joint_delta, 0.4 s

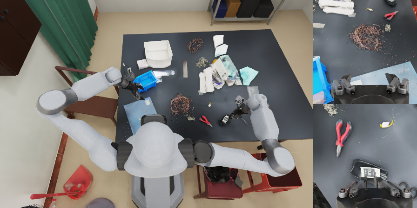R joints -148 11 108 93 15 -27 -79, 312 -558 86, 10 15 -98, 79 -61 -1, 18. L joints -72 -46 110 -103 -77 21 43, 454 70 223, 4 -54 -84, -100 -7 0, 82. Camera -142 -8 1231, 46 -1 -89, -4 -100 -1

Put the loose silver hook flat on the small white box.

R497515586502462495410501 L500500500500500500500501
